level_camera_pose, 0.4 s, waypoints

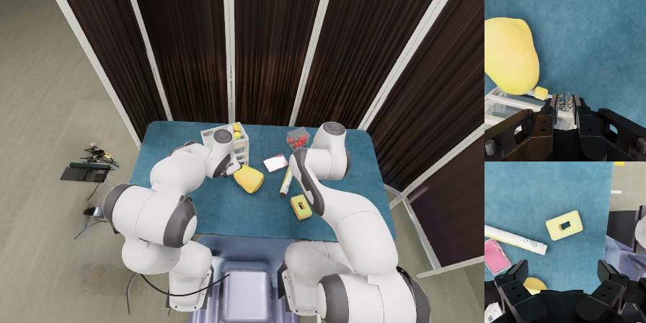R 288 939 515, 0 100 0, -4 0 -100, 85. L -80 1059 622, -5 99 13, -83 3 -56, 18. Camera 1241, 1 84 54, 100 -1 0
R572735379500600500496500400085 L480765406495599513417503444018

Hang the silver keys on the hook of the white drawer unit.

L486754419493598519406500467000
